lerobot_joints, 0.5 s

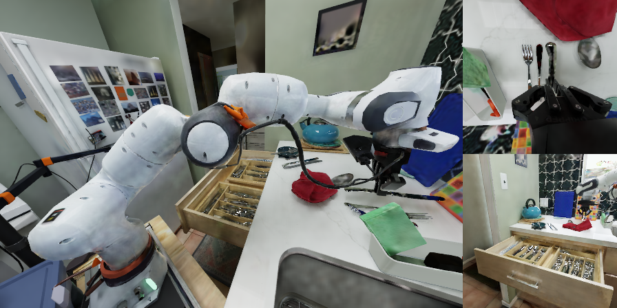R joints -37 51 -7 -50 6 107 29, 610 -528 64, 7 -9 -99, 95 31 4, 16. Camera 42 -438 396, 64 65 -41, 68 -73 -10
{"j1.pos": -37.1, "j2.pos": 50.7, "j3.pos": -7.3, "j4.pos": -49.8, "j5.pos": 5.5, "j6.pos": 106.9, "j7.pos": 28.8, "grip.pos": 18}

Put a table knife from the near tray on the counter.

{"j1.pos": -36.6, "j2.pos": 52.5, "j3.pos": -6.4, "j4.pos": -53.7, "j5.pos": 6.4, "j6.pos": 114.3, "j7.pos": 28.3, "grip.pos": 0}
